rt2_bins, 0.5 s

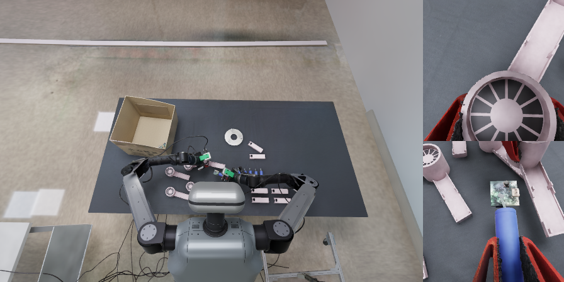R 312 -73 116, 30 64 -71, 91 -42 0, 19. L 412 49 87, 17 -54 -83, -95 -30 0, 58. Camera 73 28 1246, 39 -2 -92, -1 -100 2

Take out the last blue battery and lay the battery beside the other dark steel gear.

0 128 128 128 128 128 128 255 187 144 117 126 128 214 209
